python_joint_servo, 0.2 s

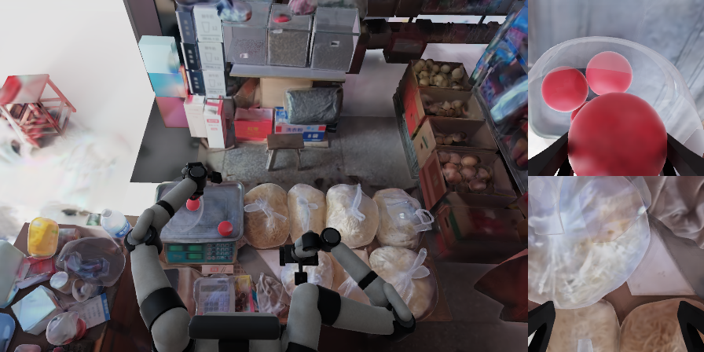R joints -3 74 -6 -142 -25 -51 -92, 307 -188 175, 2 -2 -100, -1 100 -2, 89. L joints -70 26 -63 -66 -18 45 -85, 563 223 241, -2 18 -98, -97 -26 -2, 55. Camera -122 -46 1345, 57 -1 -82, 1 -100 2
right.servo_j([-0.061, 1.294, -0.098, -2.485, -0.429, -0.895, -1.609])
right.gripper.move(0.089)
left.servo_j([-1.227, 0.458, -1.099, -1.155, -0.307, 0.790, -1.478])
left.gripper.move(0.055)

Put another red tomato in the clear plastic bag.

left.servo_j([-1.224, 0.514, -1.116, -1.186, -0.290, 0.825, -1.465])
left.gripper.move(0.053)
